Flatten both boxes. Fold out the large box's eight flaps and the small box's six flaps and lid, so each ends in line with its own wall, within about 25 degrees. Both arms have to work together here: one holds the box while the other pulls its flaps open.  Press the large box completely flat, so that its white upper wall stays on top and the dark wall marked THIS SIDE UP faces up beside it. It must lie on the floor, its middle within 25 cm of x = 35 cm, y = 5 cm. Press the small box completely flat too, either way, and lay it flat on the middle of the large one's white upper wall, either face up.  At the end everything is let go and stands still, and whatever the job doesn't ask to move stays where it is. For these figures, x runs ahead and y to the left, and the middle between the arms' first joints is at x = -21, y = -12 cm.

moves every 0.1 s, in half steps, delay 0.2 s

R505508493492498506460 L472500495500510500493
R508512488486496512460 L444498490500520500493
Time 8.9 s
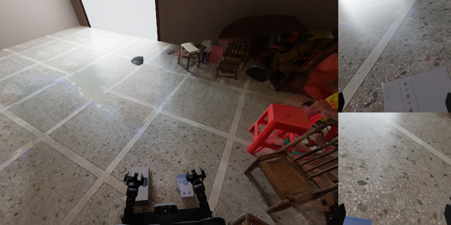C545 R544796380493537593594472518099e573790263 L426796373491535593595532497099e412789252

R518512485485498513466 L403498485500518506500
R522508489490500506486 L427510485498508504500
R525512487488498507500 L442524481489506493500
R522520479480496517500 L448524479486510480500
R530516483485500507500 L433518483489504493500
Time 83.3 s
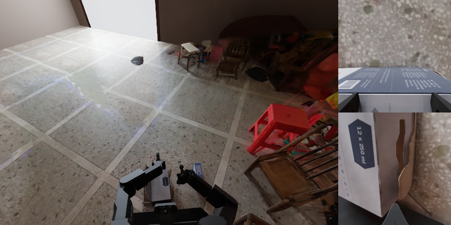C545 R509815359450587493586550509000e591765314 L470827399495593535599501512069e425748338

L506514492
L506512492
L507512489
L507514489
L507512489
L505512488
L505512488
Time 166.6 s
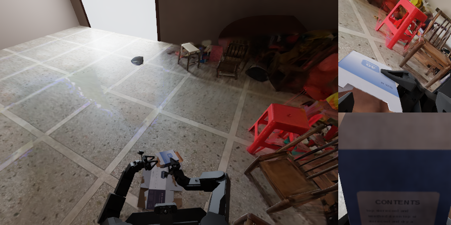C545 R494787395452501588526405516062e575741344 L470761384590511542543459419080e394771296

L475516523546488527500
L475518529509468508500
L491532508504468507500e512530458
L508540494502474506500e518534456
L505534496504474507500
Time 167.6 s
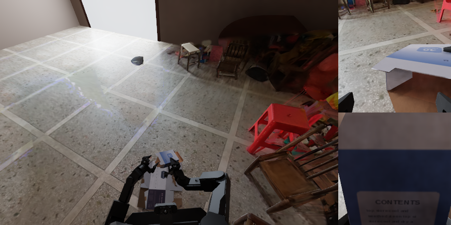C545 R494787395452501588526405516062e575741344 L465777392558520579578514439080e403780289

L539524561
L532528569
L515524542e511488541
L500520518e499492517
L484514519
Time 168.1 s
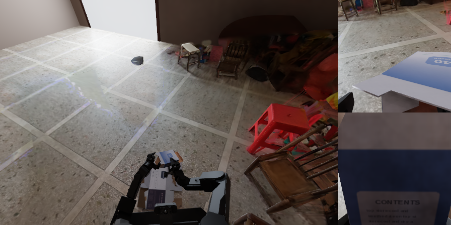C545 R494787395452501588526405515062e575741344 L475779402558518580579514440080e411781295

L470512536
L470508533
L476506518
L464504501
L448500494
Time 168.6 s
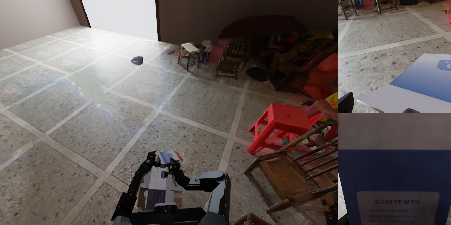C545 R494787395452501588526405515062e575741344 L475780406558518579578514439080e410779299

L432496497
L433488499
L438492516494510500500
L438496529487524500500
L438500550491510505500
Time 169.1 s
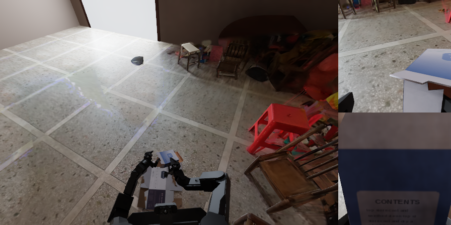C545 R494787395452501588526405515062e575741344 L468778402565519574573511433080e405776299

L444502555497494503500
L469514526497494500500
L479518512496496501500
L475506489e478494487
L468498477
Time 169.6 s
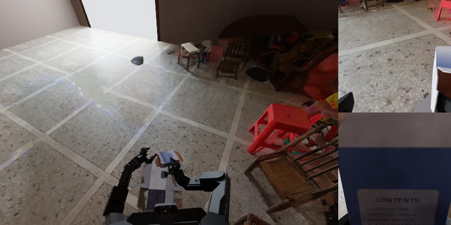C545 R495787395452501588526405515062e575741344 L461777410568522570570510429080e399770305

L466494469
L478500477
L485498482
L480494483
L475496482
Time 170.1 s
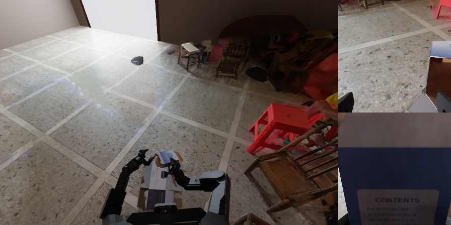C545 R495787395452501588526405515062e575741344 L458776405568523569569510429080e395770301

L476500484
L480498486
L480498486
L478498487
L480500488
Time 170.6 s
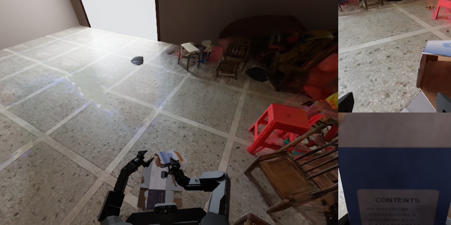C545 R495787395452501588526405515062e575741344 L456775402568522570569510429080e394770298

L484502493
L487502498
L486502499
L486502499
L486502499
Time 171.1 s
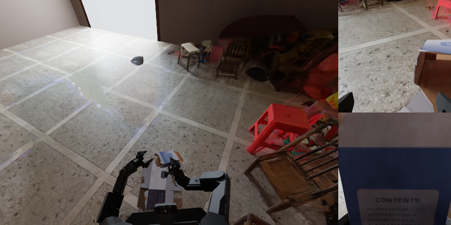C545 R495787395452501588526405515062e575741344 L455775400568523570569510429080e393770297

L489502499
L494502500
hold
hold
L518480490497506500460
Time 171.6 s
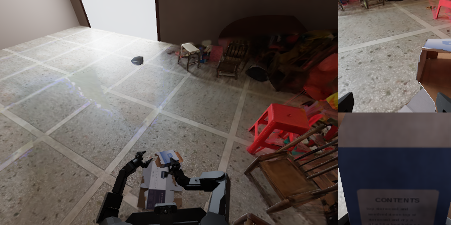C545 R495787395452501588526405515062e575741344 L454775400568523570570510429080e392770296

L540460482496512498460
L547448484502514499460
L557450486502516499460
L569450489500520497472
L570456490502520496490
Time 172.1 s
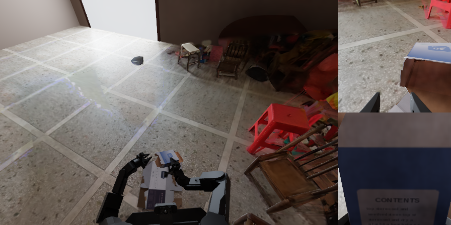C545 R495787395452501588526405515062e575741344 L459770396572526564565505424011e393770298

L573474493502520496500
L579490494499520496500
L572496499497518497500
L539512503497510500500e513492525
L505524509
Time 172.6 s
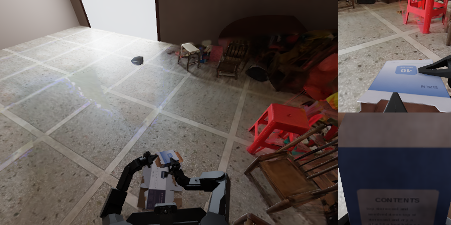C545 R495787395452501588526405515062e575741344 L476765392583523550551502414000e396769303

L491532508
L487538506
L493528504
L497522503
L475502489
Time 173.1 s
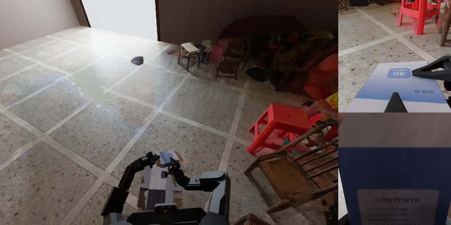C545 R495787395452501588526405515062e575741344 L476768393584522549550502414000e396768304

L454486476
L439472471
L460470481
R500500500484500527490 L466488479511500491500
R500500500470500554490 L457508468513500481500
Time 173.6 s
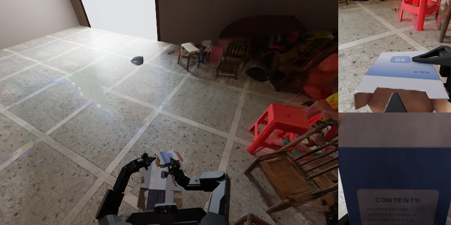C545 R495787395452501588526405515062e575743343 L466766389583525550551502414000e390767298

R499498493468502561490 L439532465507496484500
R501506489463502562490 L446546470507494484500
R503496495466502565490 L462554474511494483500
R509492498471502559490 L471568475506496482500e502518459
R512494498483502533490 L484550487497496490500e502508480
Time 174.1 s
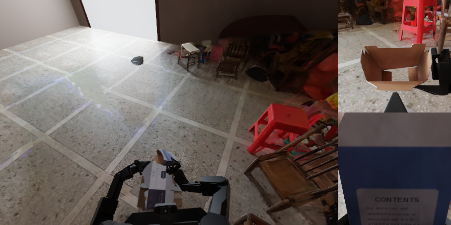C545 R493787396450501587570441540062e578750337 L456769380586501551551505414000e386769287

R510496499487502524490 L493542495497498497500
R508496501485502529490 L499536493505500493500
R509500498484502527490 L498550491499498493500
R506504495485502523490 L501546492498498494500
R509498498490502519490 L505532496
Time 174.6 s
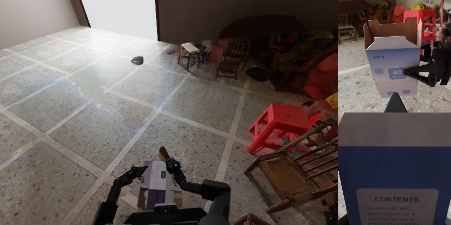C545 R493787396450501587583470548062e581757331 L453778376585492552553503415000e387772282

R507500499492502515490 L503526497499498496500
R506500498493502514490 L503524497
R506502498492500512490 L505528496497500497500
R503502497492500512490 L503526497499500496500
R504498499493500514490 L503526497
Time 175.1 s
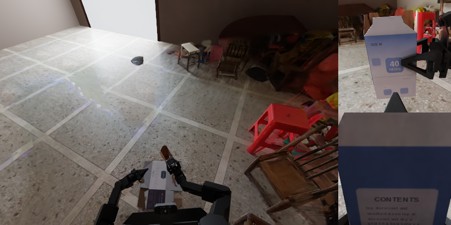C545 R494787396451500587586485549062e582759328 L453782374584489552553503415000e388773280

R506500498495502510490 L506524498
R505502496475502542490 L506518500
R502502496455500580490 L507512502
R506496498453502590490 L507510502
R503494500451504591490 L507510502
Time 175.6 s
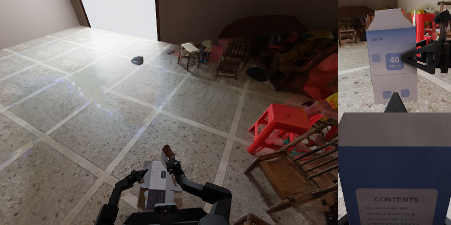C545 R494787396450501587584525548062e583764323 L453784374584487553554502416000e389774280

R497494503453504590490 L507510502
R500498503453504590490 L504508502
R505508503450504589490 L503504500
R505508503450504587490
R501508502449504588490e459546448
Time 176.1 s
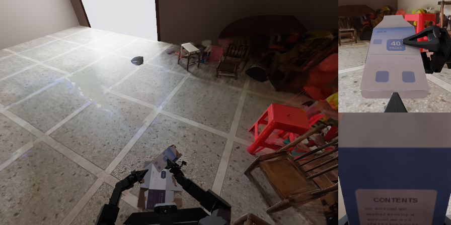C545 R494786395450499587528595517062e580775309 L453785374584488553554501416000e389774280

R498502501451504591490
R500502500474504550490
R500506500495504510490
R503504500
hold
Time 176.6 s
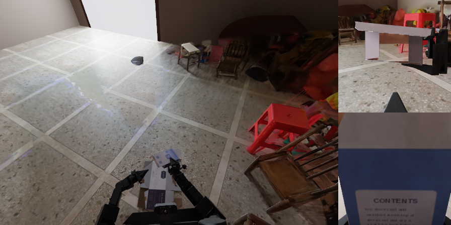C545 R494786395452499588473595486062e573783300 L453785374584488553553501415000e390775280

Re492506491
L524494516504500502500
R496502498e498500501 L548490532506500508500
R493502495e501498504 L547482528505500503500
R493502498 L546472532508500504500
L548478535509500508500
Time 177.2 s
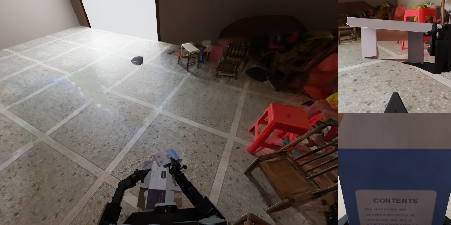C545 R494787395452500588473595486062e573783299 L461785378584489553554504416000e393776283

R503500503 L540472529508502504500
R504502502 L549474530
L544490531
L547490534
L531488521
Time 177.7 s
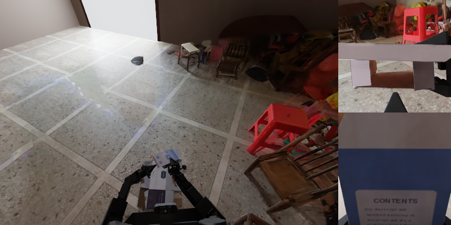C545 R494787395452500588473595486062e573783299 L471783385584492553553509416000e399778290

L518492519
L517496520
L521492522
L523488518
L514492514
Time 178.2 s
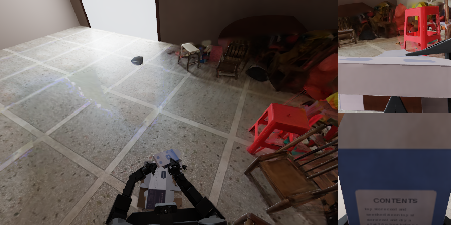C545 R494787395452500588473595485062e573783299 L479782389585491553553509416000e405778296

L509496514
L510494512e500492516
L512492514e501492517
L510490512
L503492510
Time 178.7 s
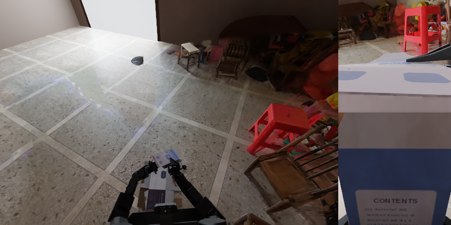C545 R494787395452500588473595485062e573783299 L482782391585492552553510416000e407778299

L502492506
L500492506
L498492504
L497492505
L498492504
L498494504
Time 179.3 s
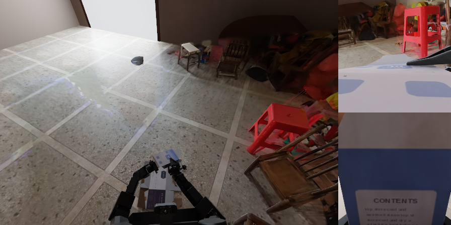C545 R494787395452500588473595485062e573783299 L483782392585491552553510416000e408778300

hold
hold
hold
L500500500500500500540
L498500501500498500540
L500500500500498500540
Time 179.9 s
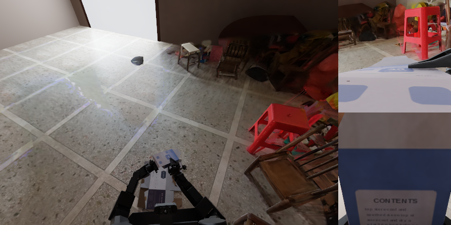C545 R494787395452500588473595485062e573783299 L483781393585491552553510416010e407777300

L500500497500500500540
R488496495 L503500495500502500540
R484494493 L506500495500502500540
R482492491 L512502493500504500528
R484492493 L513500494502502499514
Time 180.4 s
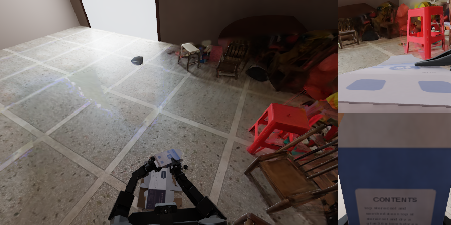C545 R497788396454501589474596486062e574783299 L481781394584491554555510417086e407777300

R484492493 L506500498
R485494494
R488494495
R488494495
R490494495 L485502492
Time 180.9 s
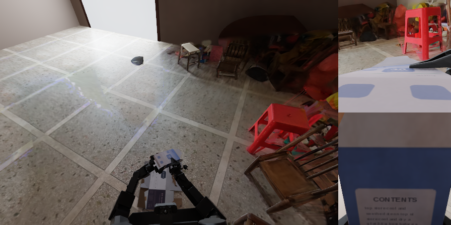C545 R496788396454500589474595486062e574783299 L483781393584490553554510416098e407777300

R490496495 L474500485
R490496495 L476502484
L475506482
R507502502 L476506484
R511502504 L476506484
